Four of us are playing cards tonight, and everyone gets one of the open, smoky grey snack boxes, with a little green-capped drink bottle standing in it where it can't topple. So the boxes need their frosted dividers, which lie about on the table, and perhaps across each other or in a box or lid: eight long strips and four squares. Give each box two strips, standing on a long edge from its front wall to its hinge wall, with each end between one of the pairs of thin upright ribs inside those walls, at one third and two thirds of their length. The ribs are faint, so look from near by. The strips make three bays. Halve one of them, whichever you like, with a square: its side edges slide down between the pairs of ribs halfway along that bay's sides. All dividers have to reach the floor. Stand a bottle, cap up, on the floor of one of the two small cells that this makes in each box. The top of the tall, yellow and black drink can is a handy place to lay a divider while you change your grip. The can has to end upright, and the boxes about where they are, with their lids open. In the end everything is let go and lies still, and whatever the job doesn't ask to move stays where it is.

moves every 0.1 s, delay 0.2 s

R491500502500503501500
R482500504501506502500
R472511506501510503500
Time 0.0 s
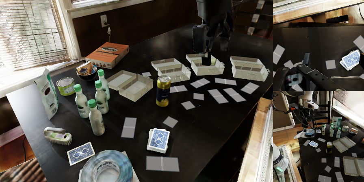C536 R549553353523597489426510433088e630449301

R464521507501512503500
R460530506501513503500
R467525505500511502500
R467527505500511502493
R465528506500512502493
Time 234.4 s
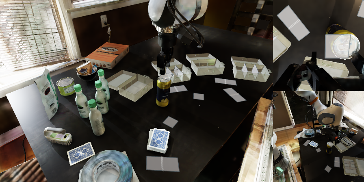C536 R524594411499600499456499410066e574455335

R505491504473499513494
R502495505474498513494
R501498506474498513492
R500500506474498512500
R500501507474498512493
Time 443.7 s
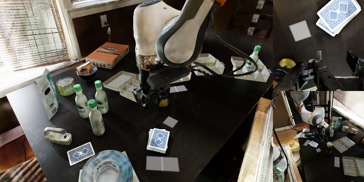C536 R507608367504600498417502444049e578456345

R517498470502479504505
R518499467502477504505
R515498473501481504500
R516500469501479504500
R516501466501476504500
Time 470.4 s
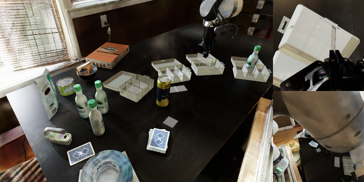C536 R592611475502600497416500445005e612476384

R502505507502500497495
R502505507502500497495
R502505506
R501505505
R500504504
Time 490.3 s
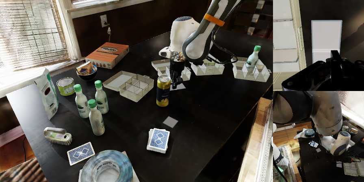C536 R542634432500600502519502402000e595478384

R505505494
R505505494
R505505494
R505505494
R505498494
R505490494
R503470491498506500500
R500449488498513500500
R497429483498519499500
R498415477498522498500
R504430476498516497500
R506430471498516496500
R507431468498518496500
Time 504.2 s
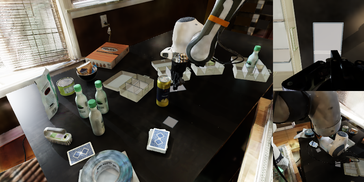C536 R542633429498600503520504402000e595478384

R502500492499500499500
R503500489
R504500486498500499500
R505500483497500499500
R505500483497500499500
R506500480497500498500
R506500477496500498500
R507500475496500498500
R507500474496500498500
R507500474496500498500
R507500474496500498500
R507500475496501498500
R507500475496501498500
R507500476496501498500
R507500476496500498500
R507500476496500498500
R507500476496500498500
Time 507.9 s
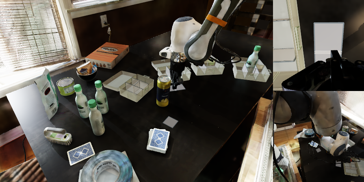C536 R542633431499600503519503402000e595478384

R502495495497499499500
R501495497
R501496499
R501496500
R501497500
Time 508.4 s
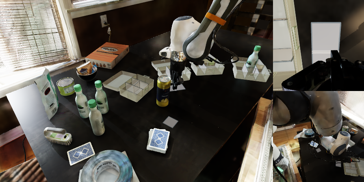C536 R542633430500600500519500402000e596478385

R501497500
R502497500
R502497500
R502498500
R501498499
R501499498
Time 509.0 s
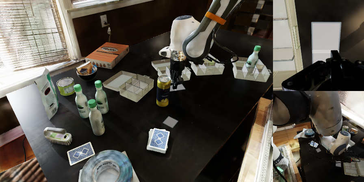C536 R542632430500600500519500402000e597478384

R501500498
R501500498
R501500498
R501500498
hold
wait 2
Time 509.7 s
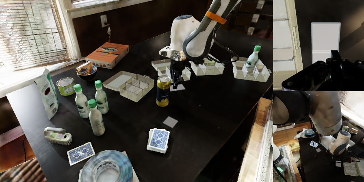C536 R542632430500600500520500402000e597478384

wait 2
R500501506
R501501512
R500502515
R499503517
R498506514
R498509511
R498511508
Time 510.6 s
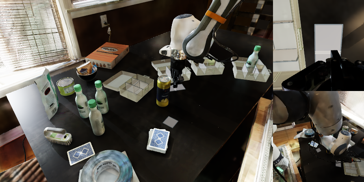C536 R542631432500600501519501402000e597477384

R498512507
R498512504
R498511501
R498510497
R499509493
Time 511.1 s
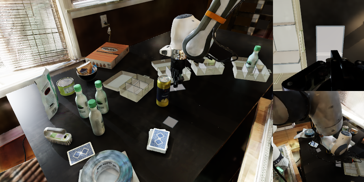C536 R543632432501600500519500402000e597478384

R500508490
R501507488
R501505489
R501503490
R501502491
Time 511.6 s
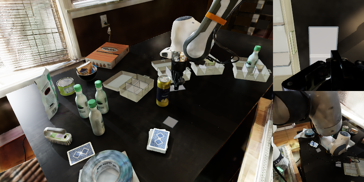C536 R544633429502600499519498402000e596478384

R500501493
R499498496
R498495499
R498491501
R497488501
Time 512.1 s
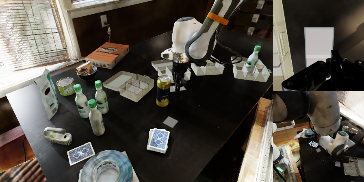C536 R545633426502600498520498402000e596476383

R497490501
R496493500
R496497499
R496499499
R496500499500502503500
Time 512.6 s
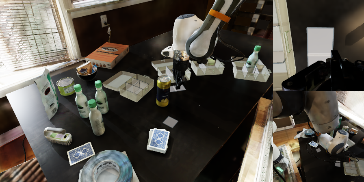C536 R545630427502600500520499402000e596474381

R496500499500502503500
R497500500
hold
hold
hold
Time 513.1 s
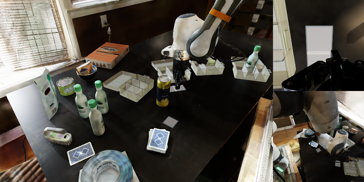C536 R544630426501600500519500402000e597474381

R499502500
R499502500
hold
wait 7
R499500502
R499500502
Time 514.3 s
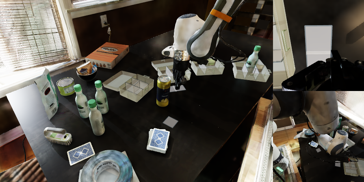C536 R544630426499600500519500402000e598474382

R506497515500498499500
R512495529500497499500
R517494536500495499500
R520494537499495499500
R518496531498495499500
R514497524497495498500
R507500517496496498500
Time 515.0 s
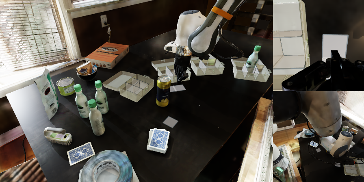C536 R548628436499600503521503402000e601475383

R501501512496497498500
R497502510496498499500
R496501509496498499500
R497501508496499499500
R498501508496499499500
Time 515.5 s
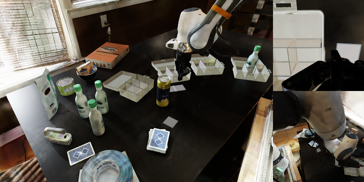C536 R550628443499600503524503403000e604477385

R499500505496499499500
R499500505496499499500
R499500505496499499500
R499500505496499499500
R499500504496499499500
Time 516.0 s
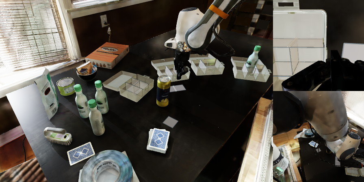C536 R549628446499600503523503403000e604479386

R499500502496499499500
R499500500496499499500
R499500499496498499500
R500499498496498499500
R500499499497499499500
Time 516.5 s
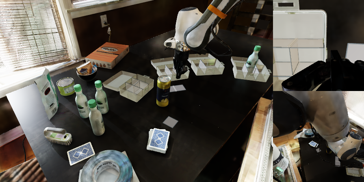C536 R549628448499600503523503403000e604480387

hold
hold
hold
hold
hold
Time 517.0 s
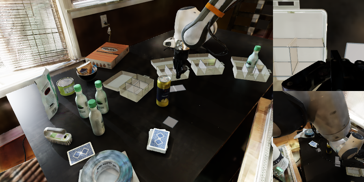C536 R549628448500600500524500403000e604480387

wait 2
R501499497
R501498494
R503493488
R504488482
R499482475
R494476470
R485468462501504500540
R479463455502508500540
R486469463502507499540
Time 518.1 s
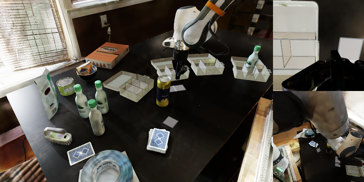C536 R546626443500600498526498403001e603477385

R496478474502506498540
R505486485502504498540
R509492491502503499533
R508495493502503499523
R508496494502503499514
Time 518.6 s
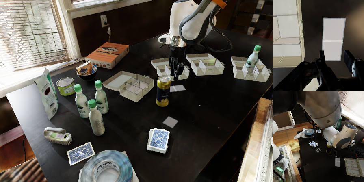C536 R540618434499600498522499402045e601471379

R507495496502502499500
R504496499
R501497500
hold
R498501501
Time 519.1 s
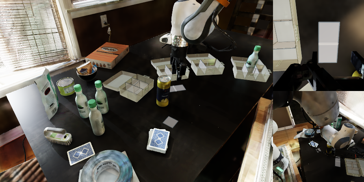C536 R543617432501600499519499402064e601469377

R498502501
R498502501
R498502501
R498502501
R499502502
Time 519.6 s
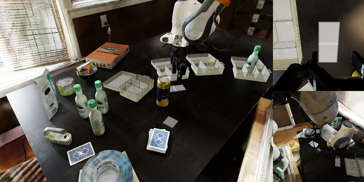C536 R543617432500600500519500402064e601468376

R499501502
R499501502
R499516502
R499528502
R498537502
R497535502
R495531503
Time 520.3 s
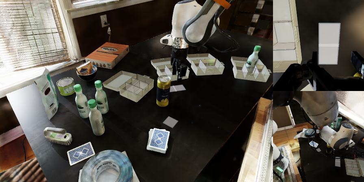C536 R543620432501600501520500402064e600469378

R495526505
R495522506
R496519506
R496517505
R496516505
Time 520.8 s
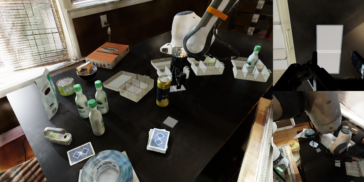C536 R543629431501600500520500402064e598475383

R496515505
R496513504
R496512504
R497511504
R497509504
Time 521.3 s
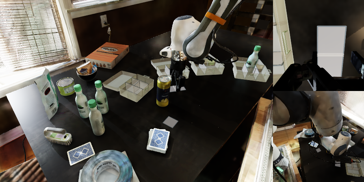C536 R543633431501600500520500402064e596478385

R497507504
R497505504
R497504504
R497504504
R498503502
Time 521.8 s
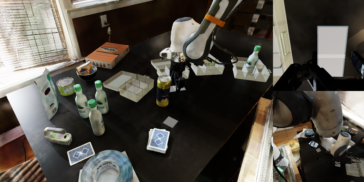C536 R543635431501600500520500402064e596480385

R499502501
hold
hold
hold
hold
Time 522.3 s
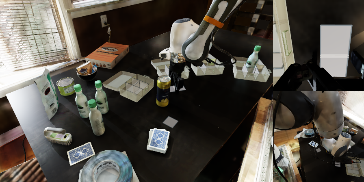C536 R542636432500600500520500402064e596481386

R501499499500500500460
R501499500500500500460
R501499500500500500460
R500500500500500500460
R500500500500500500460
R500500500500500500460
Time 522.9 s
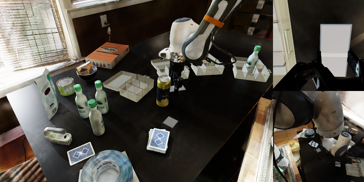C536 R542635433500600500520500402051e596480386

hold
R501493499
R502486498
R499464494499508500490
R496443489499516500490
R494425481498522500490
R497416472498525498490
R504435472498519497490
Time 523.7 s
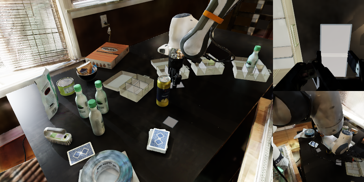C536 R539629434498600501511502401051e596477383

R505437466498519497490
R504439462497521497490
R495441452496525498490
R489443444497527497490
R486460440497524497490
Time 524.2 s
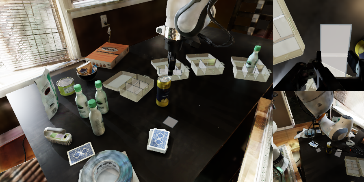C536 R533605428497600502485502401051e597462368

R488476441498521497490
R491490447498518497490
R496497456497515497490
R498502465497513498490
R499505472497512498490
